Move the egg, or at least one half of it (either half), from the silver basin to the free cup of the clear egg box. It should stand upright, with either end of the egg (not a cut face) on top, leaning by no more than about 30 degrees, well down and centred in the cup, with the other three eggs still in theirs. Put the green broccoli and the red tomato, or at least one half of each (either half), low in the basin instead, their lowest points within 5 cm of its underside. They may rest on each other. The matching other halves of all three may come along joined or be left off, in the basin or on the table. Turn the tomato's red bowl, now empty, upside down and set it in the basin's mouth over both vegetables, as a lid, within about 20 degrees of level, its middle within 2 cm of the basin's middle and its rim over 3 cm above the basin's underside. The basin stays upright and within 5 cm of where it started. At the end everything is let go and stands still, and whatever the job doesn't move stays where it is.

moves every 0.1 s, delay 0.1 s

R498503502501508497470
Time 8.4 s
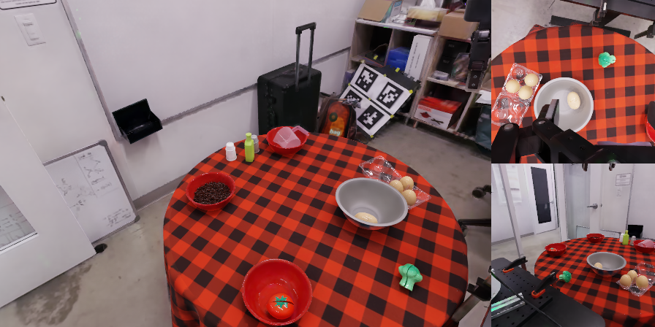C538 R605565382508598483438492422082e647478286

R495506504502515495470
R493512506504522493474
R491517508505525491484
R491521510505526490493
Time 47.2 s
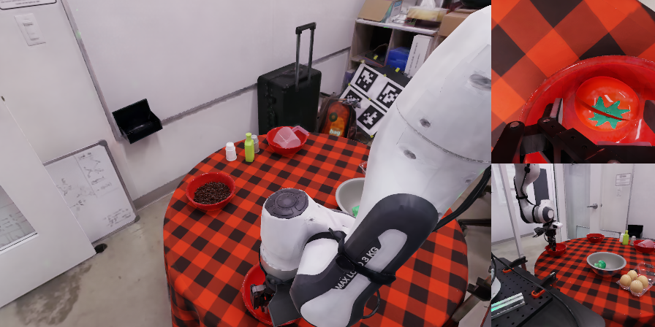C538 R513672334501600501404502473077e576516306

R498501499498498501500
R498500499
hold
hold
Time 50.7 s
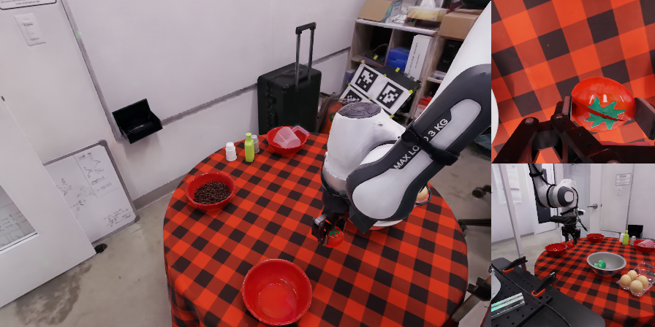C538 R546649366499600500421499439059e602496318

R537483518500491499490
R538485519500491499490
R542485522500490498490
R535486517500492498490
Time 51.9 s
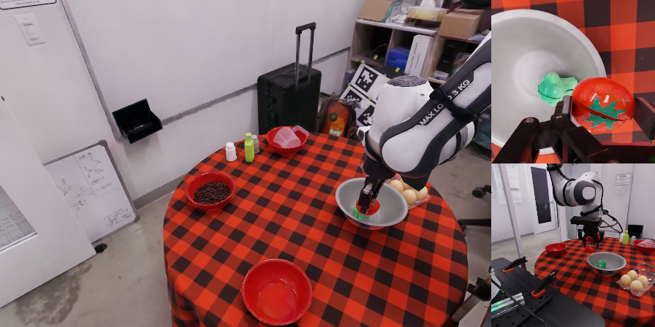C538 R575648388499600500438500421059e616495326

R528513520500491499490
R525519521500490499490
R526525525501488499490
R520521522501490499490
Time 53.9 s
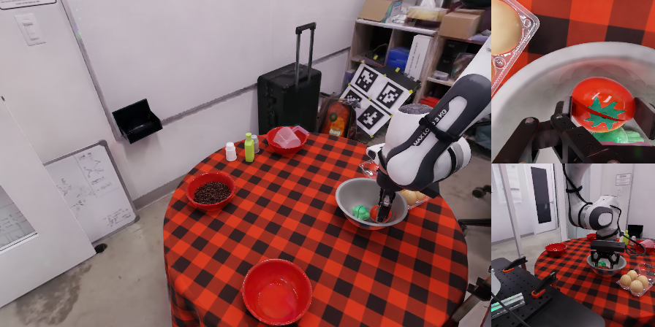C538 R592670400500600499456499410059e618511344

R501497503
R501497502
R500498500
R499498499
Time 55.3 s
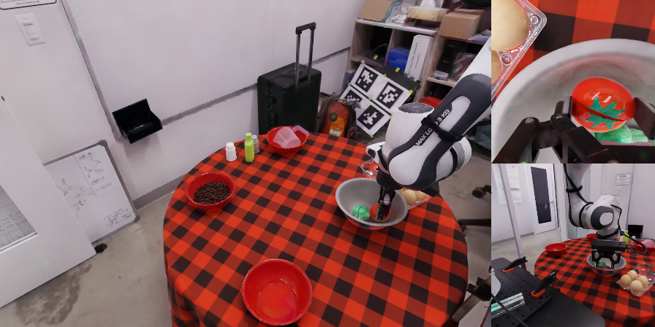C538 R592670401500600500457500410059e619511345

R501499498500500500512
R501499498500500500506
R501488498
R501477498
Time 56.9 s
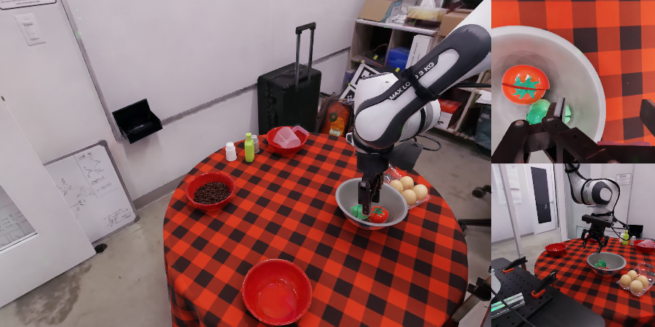C538 R576651386508595471439481423071e616502336

R455505477484511497500
R453505476483511497500
R452505475483512497500
R454505476483511497500
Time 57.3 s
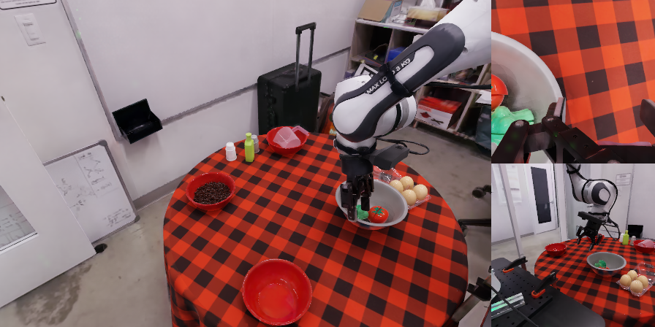C538 R565649377509589455430473434071e612507338

R452505475483511497500
R451506474482512496500
R453506475483511497500
R451507474482511496500
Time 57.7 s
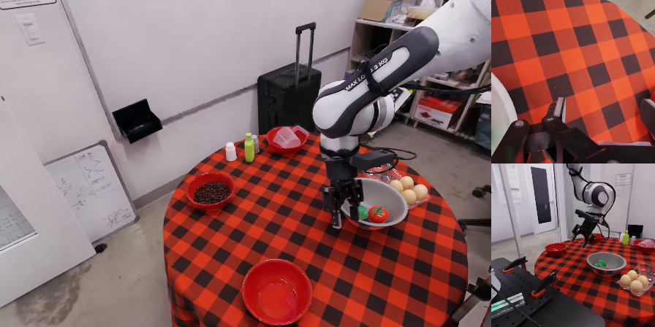C538 R555648369507581442422468446071e608512341

R450507473482512496500
R454508476483511497500
R456509476483511497500
R459509478483511497500
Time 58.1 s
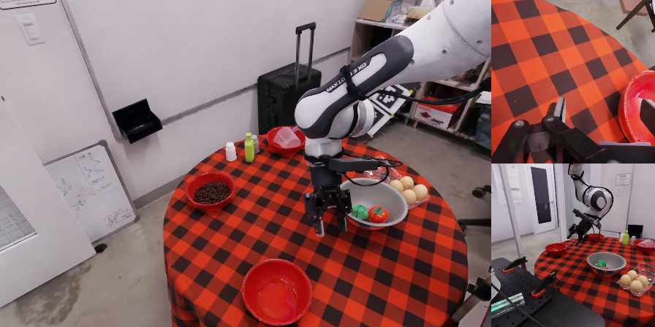C538 R544647361504571430416465459071e604519344

R461509479484511497500
R468509485487508498500
R473512486489507499500
R477513487491505500500
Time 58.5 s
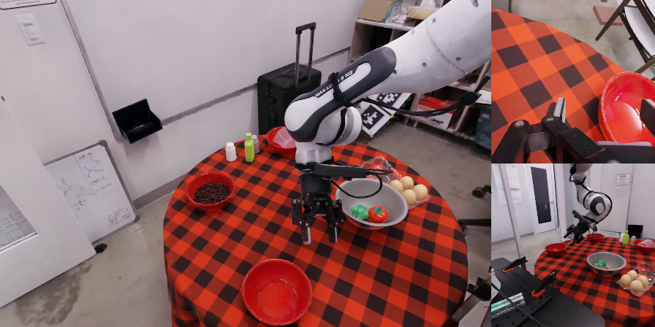C538 R537648356501562422411464471071e602526346

R479514488492505500500
R481513488493504500500
R482512489493504500500
R483511489493504500500
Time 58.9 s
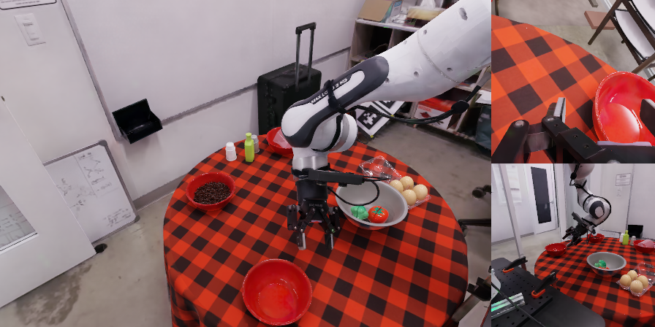C538 R535650353499559419410464475071e601529347

R484511490493504500500
R484511490494504500500
R485510492495503501500
R486508494495502501500
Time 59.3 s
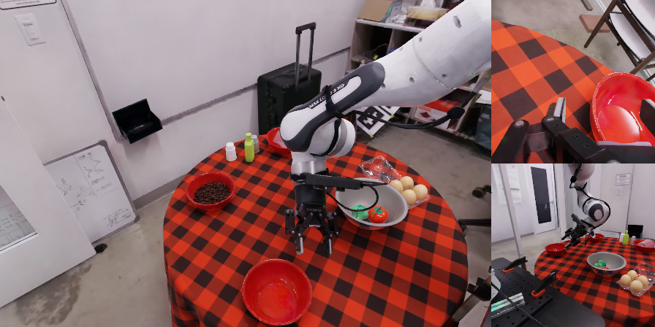C538 R533652351498556417409464478071e600532348

R487506495496502501500
R488505496496502501500
R488505496496502501500
R488505496496502501500
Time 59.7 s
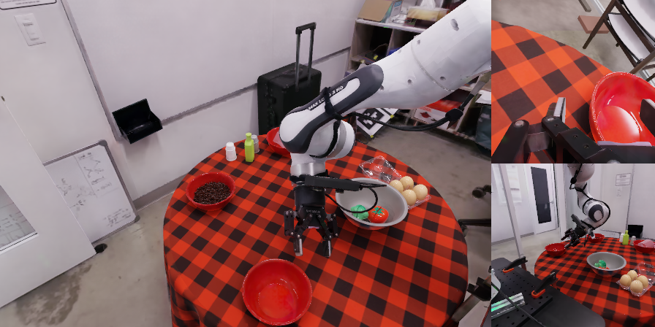C538 R533653351497556417409464479071e600533348

R490506497497502501500
R494506498
R498504500
hold
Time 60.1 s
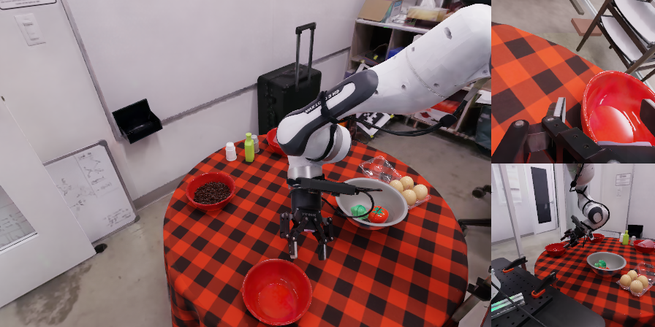C538 R529654349495553415409462482071e599536348

R502499502
R502498501
R501498500
R501498499
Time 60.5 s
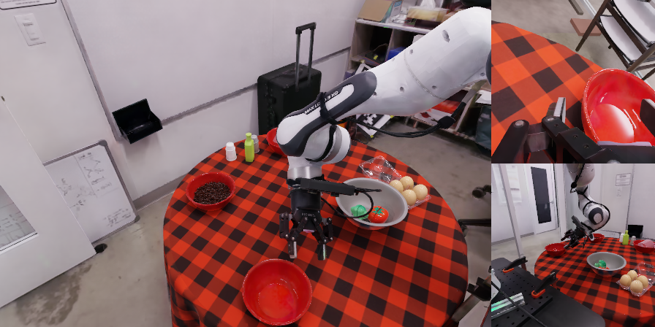C538 R529654350495552415409462482071e599537349

R501498499
R502498499
R502498500
R502498500
R502498500
R501498499
R501498499
R502499498
R502499498
R502500498
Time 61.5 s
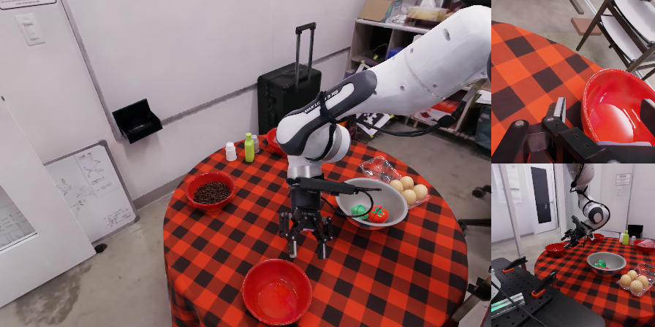C538 R529654350495553415409462482071e599536348

hold
hold
hold
hold
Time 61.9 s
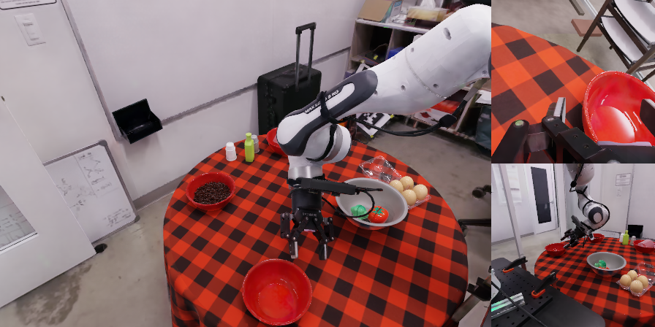C538 R530654349495553415409463482071e599536348

hold
R499510495501500500461
R498518491501500500461
R498523488501500500464
R497521490500500500473
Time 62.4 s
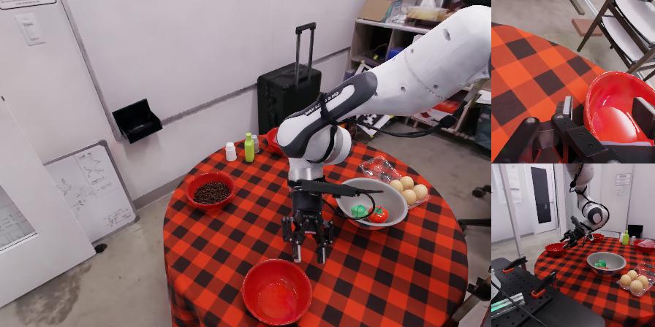C538 R530655349495553415409463482058e599536348

R497521491500500501483
R496520493500500501492
R496520494
R495519494
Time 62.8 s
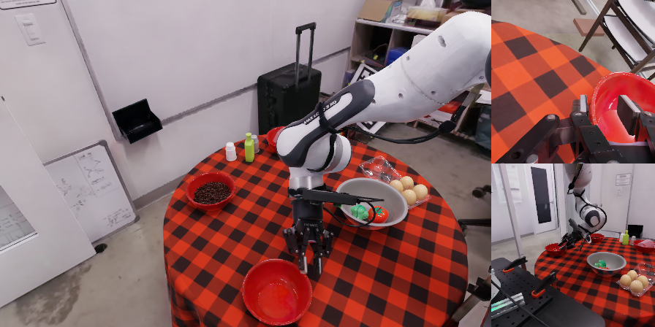C538 R531659345496553415409463481031e597537348

R495518495
R495518495
R495517495
R495516495
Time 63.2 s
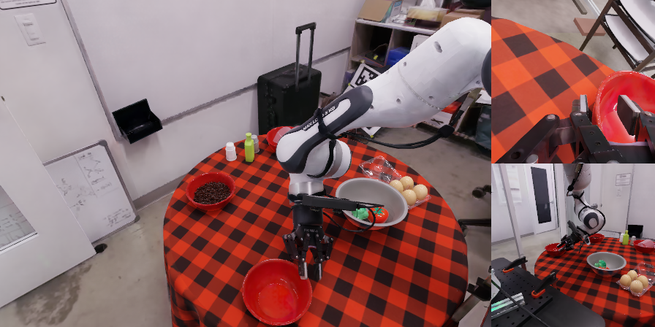C538 R531662343496553415409463481031e597538348

R495514497
R495512499
R495510500
R495509500
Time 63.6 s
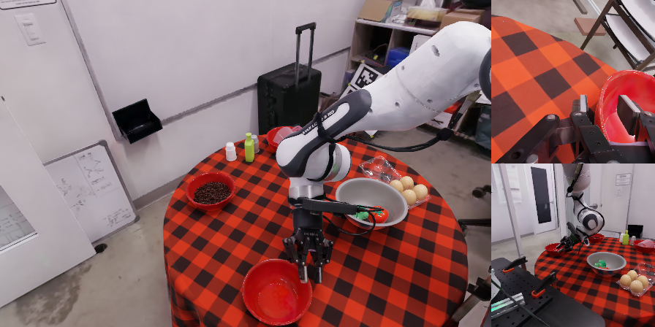C538 R531663342496553415409463481031e596539348

R495509500
R495509500
R495508500
R496506501
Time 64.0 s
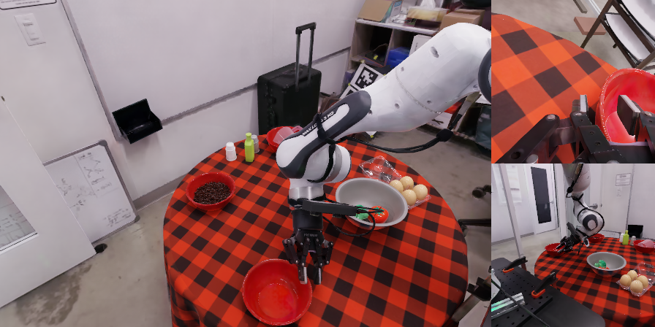C538 R530664342496553415409463481031e596539348

R496503502
R497501502
R498499502
R499498500
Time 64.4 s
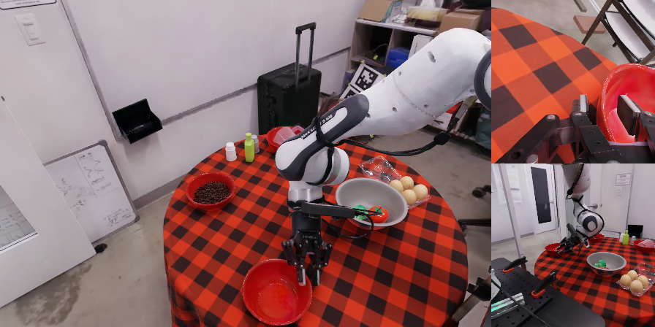C538 R530666342495553415409463481031e596541348

R499498499
R500498499
R501498499
R501498499
